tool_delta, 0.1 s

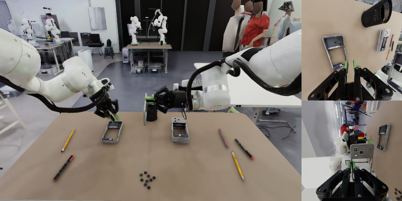R -10 346 673, -100 0 2, 0 100 -1, 5. L -184 482 731, 48 88 -1, 88 -48 -1, 18. Camera 585, 0 46 89, 100 0 0

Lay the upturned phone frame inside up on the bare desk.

R500500500500500500495 L489525501475501500500
